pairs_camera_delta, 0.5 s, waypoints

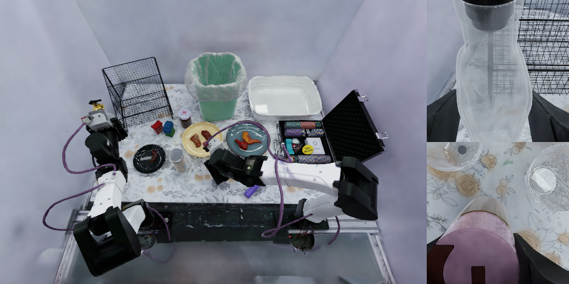R 18 116 788, -43 -5 90, 76 -56 33, 47. L -403 -72 773, -33 -79 51, 94 -30 15, 49. Camera 848, -2 -50 -87

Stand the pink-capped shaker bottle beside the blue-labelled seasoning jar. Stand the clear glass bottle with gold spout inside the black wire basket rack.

R: position x=+3 y=-10 z=-20 rotation rx=+0.5 ry=-1.2 rz=+0.7 grip=-45 | L: position x=+1 y=-37 z=-66 rotation rx=-1.5 ry=+0.6 rz=-0.2 grip=-42
